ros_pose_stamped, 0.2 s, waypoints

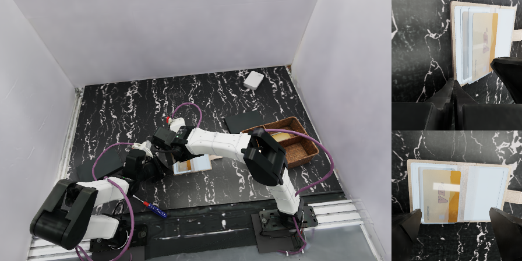R 269 41 68, 50 -5 -86, 15 -98 14, 89. L 230 115 16, 51 -59 -63, 2 -72 69, 0. Camera -143 26 891, 54 -4 -84, -10 -99 -2
right_pose: {position: {x: 0.2689, y: 0.0411, z: 0.0676}, orientation: {x: 0.960, y: 0.094, z: 0.258, w: 0.050}}
right_gripper: {position: 0.0886}
left_pose: {position: {x: 0.2296, y: 0.1149, z: 0.0157}, orientation: {x: 0.895, y: 0.109, z: 0.244, w: 0.357}}
left_gripper: {position: 0.0000}

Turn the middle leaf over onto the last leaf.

right_pose: {position: {x: 0.2692, y: 0.0409, z: 0.0676}, orientation: {x: 0.960, y: 0.094, z: 0.258, w: 0.050}}
right_gripper: {position: 0.0885}
left_pose: {position: {x: 0.2324, y: 0.1102, z: 0.0253}, orientation: {x: 0.886, y: 0.102, z: 0.250, w: 0.377}}
